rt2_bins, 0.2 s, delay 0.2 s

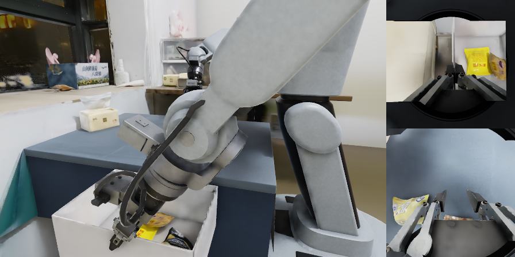R 419 -120 67, -9 58 -81, 99 16 1, 50. L 365 524 -46, 56 1 -83, 1 -100 0, 3. Camera 132 790 272, 28 -92 -28, -96 -29 0

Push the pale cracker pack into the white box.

0 132 106 127 126 129 132 128 128 128 128 128 128 128 255
